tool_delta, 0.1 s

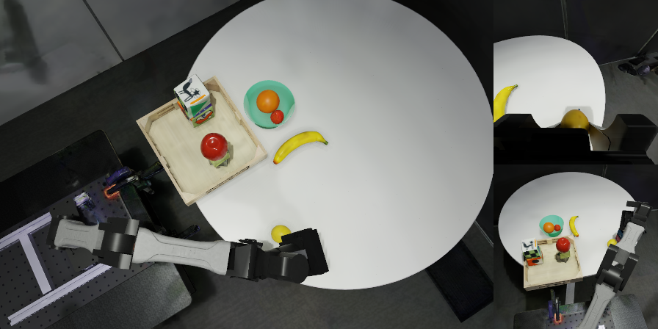R 145 977 14, 77 61 20, 25 1 -97, 52. Camera 1123, -1 97 24, 100 1 0

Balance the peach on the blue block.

R497498509500503499495
